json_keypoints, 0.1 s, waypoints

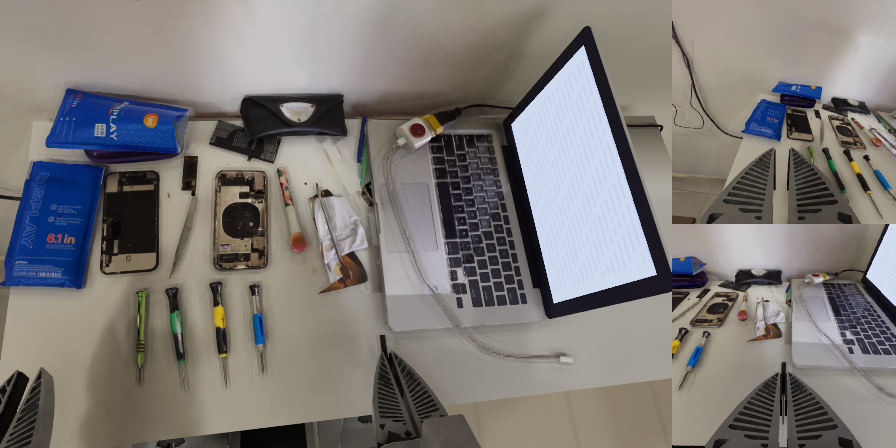R 373 -147 44, 74 1 -67, 1 -100 1, 5. L 387 240 95, 88 -8 -46, 1 -98 17, 17. Camera 369 -2 609, 32 -16 -93, -10 -99 13
{"right": {"points": [284.8, -148.0, 124.6, 373.2, -134.7, 43.6, 373.6, -159.7, 43.7]}, "left": {"points": [281.0, 248.7, 151.0, 387.1, 221.4, 98.6, 386.9, 257.7, 92.2]}}

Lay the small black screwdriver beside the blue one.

{"right": {"points": [286.6, -146.1, 132.8, 375.3, -133.2, 52.3, 375.7, -155.1, 52.3]}, "left": {"points": [280.9, 249.0, 151.3, 387.0, 221.4, 99.0, 386.8, 258.6, 92.5]}}
